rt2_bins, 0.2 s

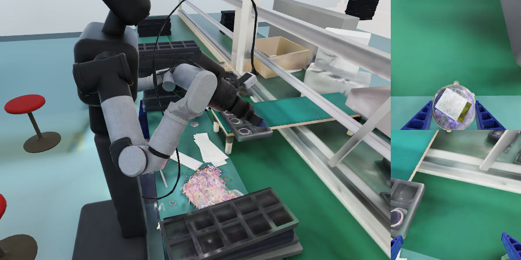R 441 -313 346, 79 22 -57, 28 -96 2, 103. L 427 248 66, 73 0 -68, 0 -100 0, 44. Camera 94 -951 787, 18 80 -58, 97 -22 0

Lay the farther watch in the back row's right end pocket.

0 128 128 128 128 128 128 0 121 115 147 128 128 119 255
